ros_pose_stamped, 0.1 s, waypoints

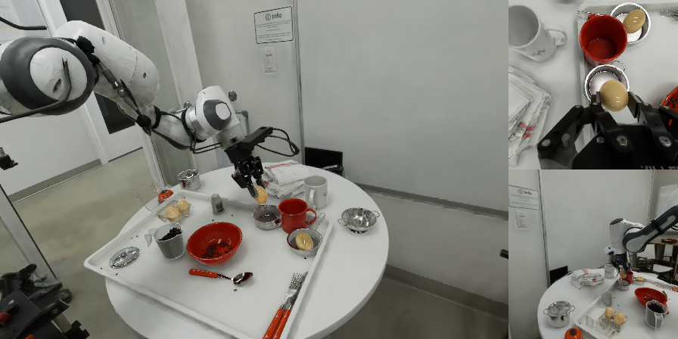R 755 -64 129, 1 -38 -93, -100 -3 0, 40. Camera 133 -521 583, 72 53 -44, 54 -83 -13
pose: {position: {x: 0.7546, y: -0.0636, z: 0.1295}, orientation: {x: 0.706, y: -0.682, z: 0.137, w: 0.135}}
gripper: {position: 0.0397}

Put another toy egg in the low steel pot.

pose: {position: {x: 0.7605, y: -0.0731, z: 0.1107}, orientation: {x: 0.706, y: -0.682, z: 0.140, w: 0.134}}
gripper: {position: 0.0003}
